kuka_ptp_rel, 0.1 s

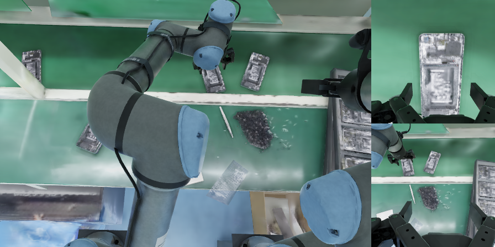R joints -73 -53 -112 -76 82 16, 374 -301 431, 50 0 -87, -2 -100 -1, 88. L joints -107 -133 -76 -61 90 -32, 664 -99 23, 0 0 -100, 25 -97 0, 88. Camera 79 0 958, 36 0 -93, 3 -100 1

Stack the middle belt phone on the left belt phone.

L: PTP_REL {A1 0.02, A2 -0.29, A3 -0.15, A4 0.40, A5 0.00, A6 0.02}
